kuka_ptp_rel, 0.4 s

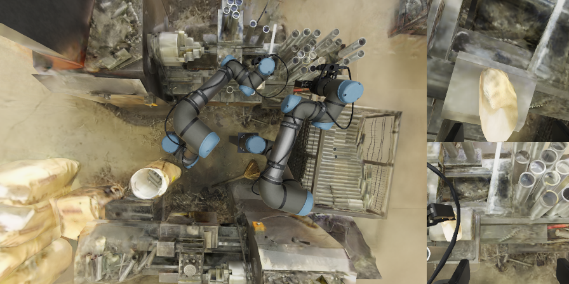R joints -105 -63 -110 -75 97 -14, 349 -479 1309, 42 0 -91, 0 -100 0, 88. L joints -132 -116 -85 -56 87 -60, 436 -304 1100, 17 -20 -97, 29 -93 24, 88. Camera 71 12 2145, -6 -1 -100, 1 -100 1

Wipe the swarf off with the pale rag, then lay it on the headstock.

R: GRIP(87.5)
L: PTP_REL {A1 0.05, A2 -1.85, A3 -1.36, A4 3.28, A5 -0.05, A6 0.43}
L: GRIP(86.9)
